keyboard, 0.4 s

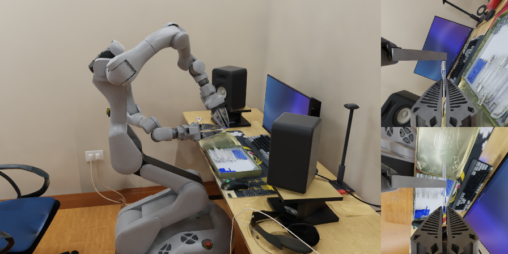R 183 647 1783, 45 84 -29, 84 -31 44, 12. L 155 690 1844, 96 3 29, 11 90 -43, 8. Camera 823, 0 34 94, 100 0 0

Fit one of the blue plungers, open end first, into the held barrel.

R> d2 r8 s11 x1 L> x8
